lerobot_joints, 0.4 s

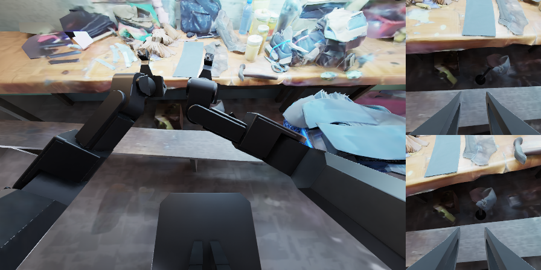R joints -43 0 65 -88 3 -76 87, 608 17 121, 74 -5 -67, -17 -98 -11, 34. L joints 30 -30 -35 106 36 34 -64, 626 188 122, 72 -16 -67, -13 -99 11, 33. Torso joints 100. Base. Camera 218 27 468, 49 -1 -87, -1 -100 1
{"right_j1.pos": -42.6, "right_j2.pos": -0.2, "right_j3.pos": 65.1, "right_j4.pos": -88.4, "right_j5.pos": 2.8, "right_j6.pos": -76.5, "right_j7.pos": 86.6, "right_grip.pos": 34, "left_j1.pos": 29.8, "left_j2.pos": -30.0, "left_j3.pos": -35.0, "left_j4.pos": 106.2, "left_j5.pos": 36.2, "left_j6.pos": 33.9, "left_j7.pos": -63.8, "left_grip.pos": 33, "t1.pos": 100.0, "forward.pos": 0.0, "left.pos": 0.0, "turn_left.pos": 0.0}

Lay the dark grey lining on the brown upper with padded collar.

{"right_j1.pos": -42.6, "right_j2.pos": -0.2, "right_j3.pos": 65.1, "right_j4.pos": -88.4, "right_j5.pos": 2.8, "right_j6.pos": -76.5, "right_j7.pos": 86.6, "right_grip.pos": 33, "left_j1.pos": 29.8, "left_j2.pos": -30.0, "left_j3.pos": -35.0, "left_j4.pos": 106.2, "left_j5.pos": 36.2, "left_j6.pos": 33.9, "left_j7.pos": -63.9, "left_grip.pos": 34, "t1.pos": 100.0, "forward.pos": 20.4, "left.pos": 1.3, "turn_left.pos": 0.0}
